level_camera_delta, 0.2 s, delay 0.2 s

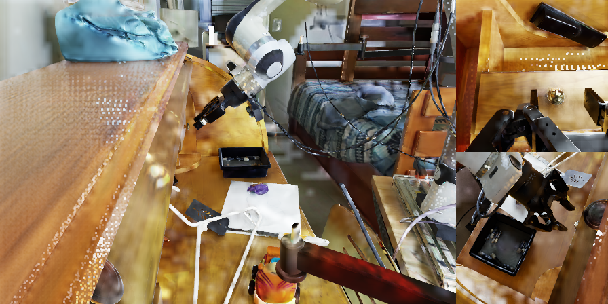R -93 304 955, -78 62 -7, 9 -1 -100, 48. Camera 512, 0 39 92, 100 0 0

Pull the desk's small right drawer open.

R476511502500501500499
